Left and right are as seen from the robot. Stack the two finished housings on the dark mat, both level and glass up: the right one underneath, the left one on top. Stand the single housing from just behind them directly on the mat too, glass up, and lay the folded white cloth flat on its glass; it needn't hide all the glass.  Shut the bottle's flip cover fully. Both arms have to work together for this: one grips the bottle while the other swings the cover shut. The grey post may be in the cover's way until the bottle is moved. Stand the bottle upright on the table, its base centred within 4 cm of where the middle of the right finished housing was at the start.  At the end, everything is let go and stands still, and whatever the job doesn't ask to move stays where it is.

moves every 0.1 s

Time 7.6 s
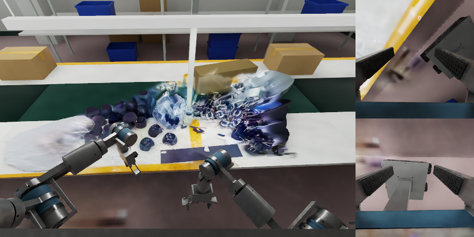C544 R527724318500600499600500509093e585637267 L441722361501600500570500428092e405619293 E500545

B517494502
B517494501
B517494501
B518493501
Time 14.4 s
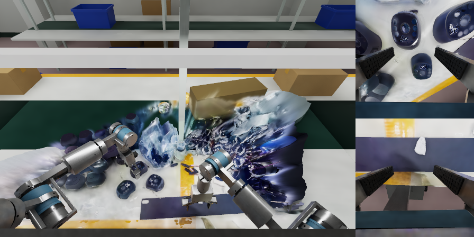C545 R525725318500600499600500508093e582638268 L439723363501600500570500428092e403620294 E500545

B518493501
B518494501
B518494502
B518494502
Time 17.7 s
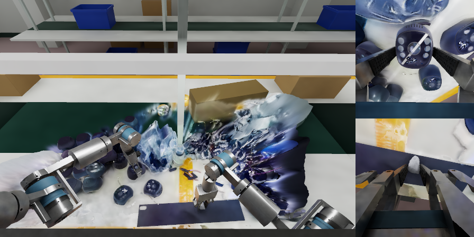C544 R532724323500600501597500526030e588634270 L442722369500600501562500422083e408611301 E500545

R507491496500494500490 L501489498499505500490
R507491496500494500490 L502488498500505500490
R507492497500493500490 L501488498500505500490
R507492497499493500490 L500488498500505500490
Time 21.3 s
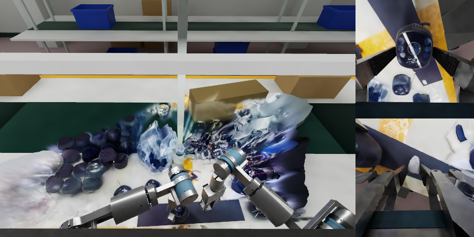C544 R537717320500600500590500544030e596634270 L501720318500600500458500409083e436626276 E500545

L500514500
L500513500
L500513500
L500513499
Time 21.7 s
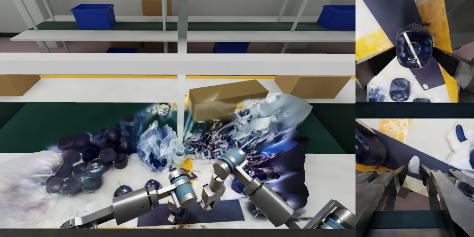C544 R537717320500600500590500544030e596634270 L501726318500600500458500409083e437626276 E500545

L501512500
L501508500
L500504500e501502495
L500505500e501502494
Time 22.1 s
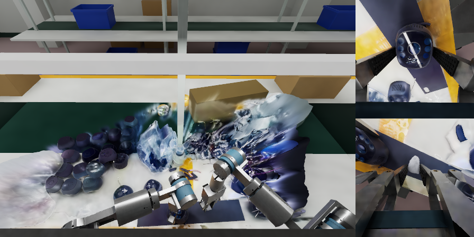C544 R537717320500600500590500544030e596634270 L501729318500600500458500409083e438626275 E500545

L501503499500500499514
L501500500500500499511
L500494500500500500509
L500488500
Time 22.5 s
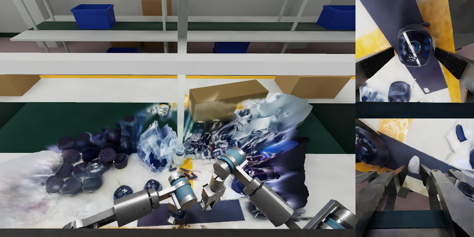C544 R537717320500600500590500544030e596634270 L502728318501600500458500409091e438626274 E500545

L500487500
L500487499
L500486499
L500486500
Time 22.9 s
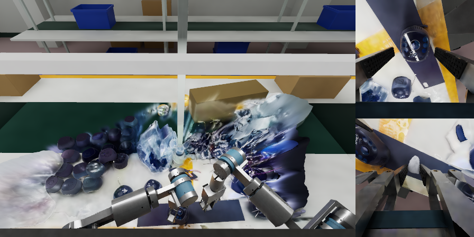C544 R537717320500600500590500544030e596634270 L502722318501600500458500409091e437627274 E500545

L500492500
L500498500
hold
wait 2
L479504517500499501500e486499511
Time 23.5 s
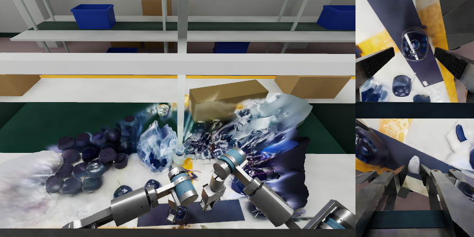C544 R537717320500600500590500544030e596634271 L500721318501600499458500409091e434626276 E500545

L433507557499497502500e456493537
L401497590500494500500e434482553
L418486580502493499500e444480542
L465490536501496500500e477489518
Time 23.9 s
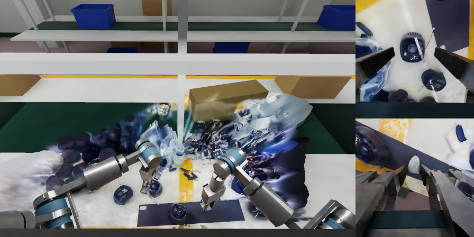C544 R537717320500600500590500544030e596634270 L468719347500600500465500406091e415621291 E500545

L495498507
hold
hold
hold
L500506500
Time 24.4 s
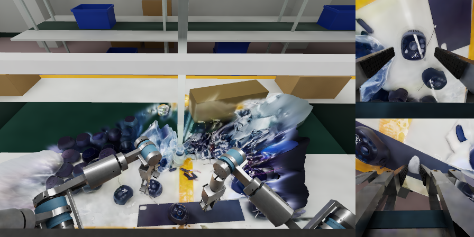C544 R537717320500600500590500544030e596634270 L468720348500600500465500406091e415620292 E500545

L500512500
L500513500
L500511501
L500510501
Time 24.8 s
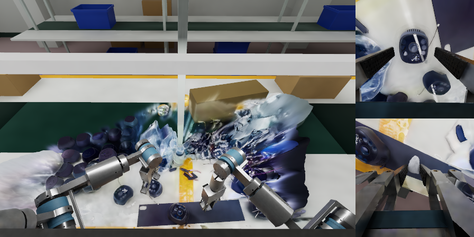C544 R537717320500600500590500544030e596634270 L468725348500600499465500406091e417620292 E500545

L501509501
L501508501
L500508501
L500507500
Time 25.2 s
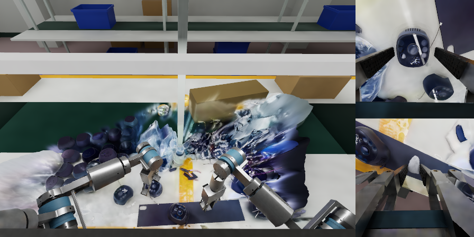C544 R537717320500600500590500544030e596634270 L468729348500600499465499406091e418620292 E500545

L501505500
L500505500
L500505501
L500503501
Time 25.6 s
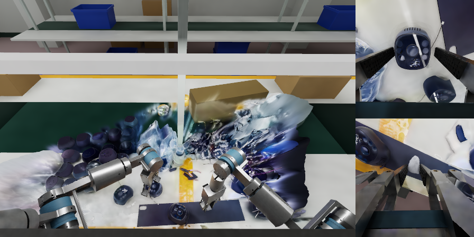C544 R537717320500600500590500544030e596634270 L468731348500600499465499406091e419620292 E500545

L500501500501501500477
L500501500501501500477
L500500501500500500484
L500500500500500500487
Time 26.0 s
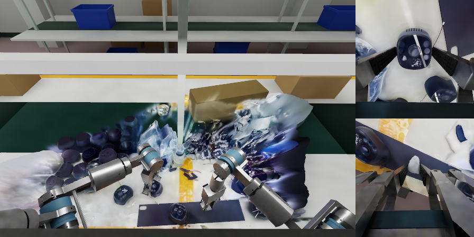C544 R537717320500600500590500544030e596634270 L469730349500600500465500406082e419620292 E500545

L500500500500500500487
L500500500500500500487
L500496500500492500490
L500491500500484500490
L500490500500483500490
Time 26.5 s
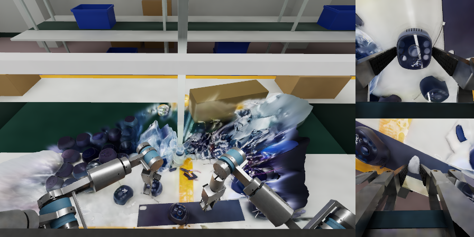C544 R537717320500600500590500544030e596634270 L468728349500600500480500402082e419620291 E500545

L500490500500483500490
L500494500500491500490
Le496499502
hold
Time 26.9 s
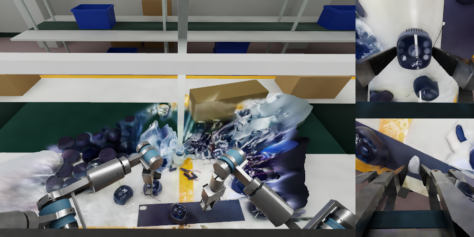C544 R537717320500600500590500544030e596634270 L468727348500600500491500400082e418621291 E500545

hold
hold
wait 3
L500501495500499500490e498503497
L501503485500495500490e494510489
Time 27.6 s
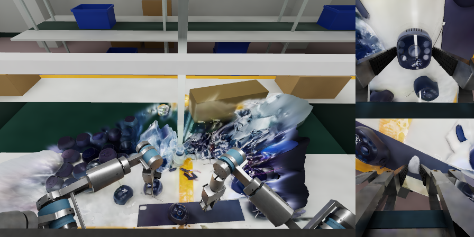C544 R537717320500600500590500544030e596634270 L469726347501600500494501400082e417622289 E500545

L500505471500489500490e491517479
L500505459500486501490e488522471
L500504452500484501490e487523466
L500501450500484500490e487522464
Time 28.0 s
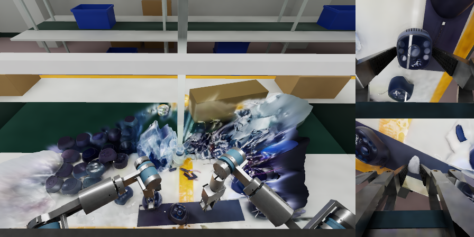C544 R537717320500600500590500544030e596634271 L469727332500600501514501401082e413630279 E500545

L499498453499485499490e487518465
L499497461499487499490e490513472
L499498476500492500490e494507483
L499500491e498503493
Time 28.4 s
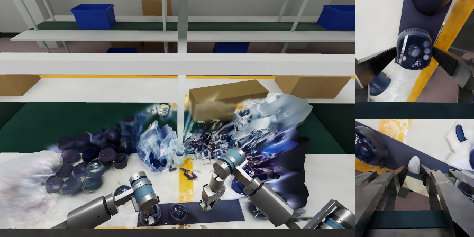C544 R537717320500600500590500544030e596634271 L469727316501600500533500406082e409636267 E500545

hold
hold
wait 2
L500503500
L500507500
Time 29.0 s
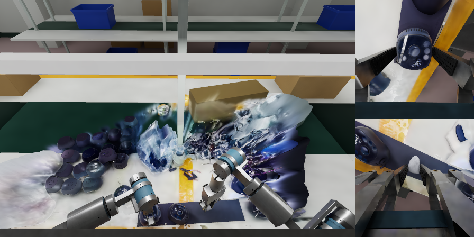C544 R537717320500600500590500544030e596634271 L469728316500600500533500406082e409636266 E500545

L500508500
L500506500e507503492
L500503500500500500514e508503490
L501500499500500500512
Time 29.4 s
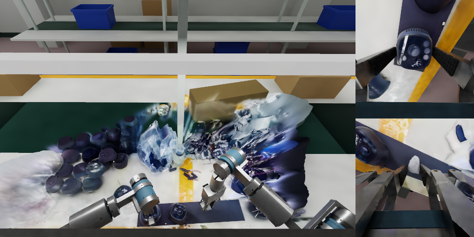C544 R537717320500600500590500544030e596634271 L469729316500600500533500406086e411636265 E500545

L500494499500500500510
L500489499
L500487500
L500486500
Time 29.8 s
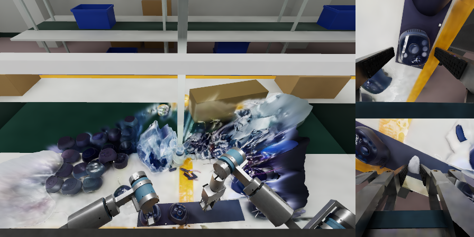C544 R537717320500600500590500544030e596634271 L469725316500600500533500406091e411636264 E500545

L500486500
L500489500e505501497
L500495500e504501496
hold
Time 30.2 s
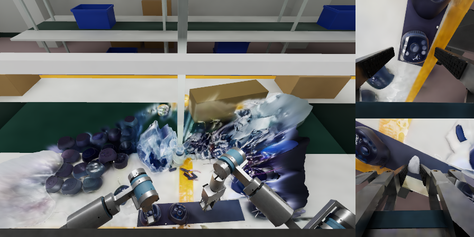C544 R537717320500600500590500544030e596634271 L469721317500600501533501406091e411636264 E500545

hold
hold
L488502506499496500500e494499503
L459504523498484501500e479497509
L428504541499472501500e465493514
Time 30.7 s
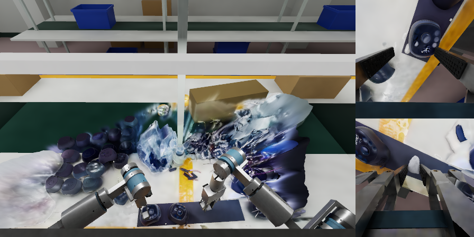C544 R537717320500600500590500544030e596634271 L457722322500600498549498413091e406636266 E500545

L414498551501468501500e457490516
L421491548501470500500e461488515
L449490533501480499500e475491510
L480496513501492500500e490497503
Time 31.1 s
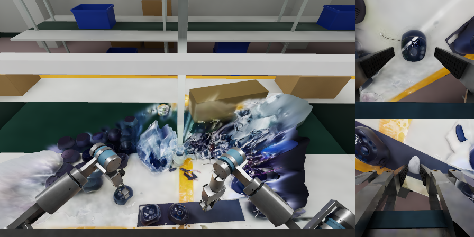C544 R537717320500600500590500544030e596634271 L429719340500600500577500436091e393632272 E500545

L497499502
hold
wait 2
R488501499e491499503
R458502496499497501490e471494511
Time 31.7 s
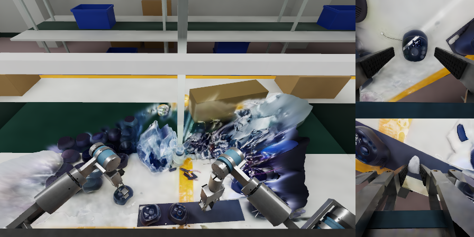C544 R534717319500600499590500545030e592633272 L429719340500600500577500437091e392632272 E500545

R428501493499495501490e451487519
R419498492500494501490e441481520
R430496492501494500490e446480514
R457496495501496499490e463485508
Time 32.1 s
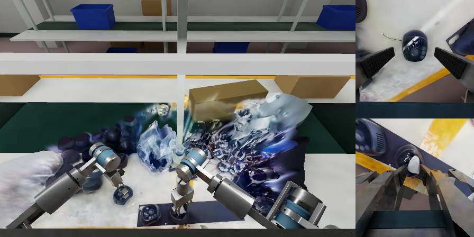C544 R504717316500600499586501551030e572627278 L429719340500600500577500437091e392632272 E500545

R482497498e485493503
R497499500
hold
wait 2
R499501500 L500506500
